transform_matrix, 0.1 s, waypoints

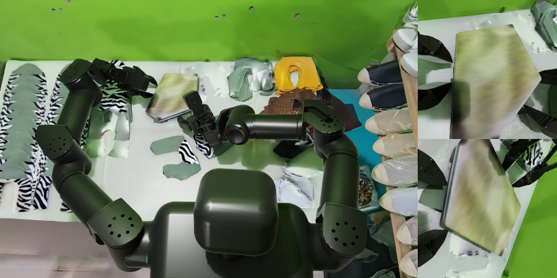R 477 125 20, 57 36 -74, 54 -84 0, 70. L 569 272 29, 15 -49 -86, -88 33 -34, 31. Camera -24 45 1207, 32 1 -95, 1 -100 0
right matrix: 0.623 0.538 0.567 0.477 0.397 -0.843 0.363 0.125 0.674 -0.001 -0.739 0.020; gripper: 0.070
left matrix: -0.453 -0.879 0.150 0.569 -0.806 0.332 -0.490 0.272 0.381 -0.343 -0.859 0.029; gripper: 0.031

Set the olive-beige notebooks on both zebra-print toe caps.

right matrix: 0.631 0.536 0.560 0.476 0.398 -0.844 0.360 0.125 0.666 -0.004 -0.746 0.019
left matrix: -0.452 -0.880 0.149 0.568 -0.807 0.332 -0.488 0.271 0.380 -0.341 -0.860 0.029
